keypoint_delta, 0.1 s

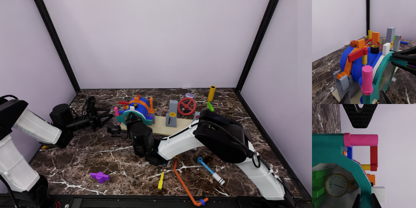R -123 484 495, -32 -1 95, 2 -100 -1, 13. L -229 488 515, 87 5 49, 49 1 -87, 39. Camera 634, -1 65 76, 100 2 0

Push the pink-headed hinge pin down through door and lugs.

R500500500500487500500513500 L490500493503500492500500501
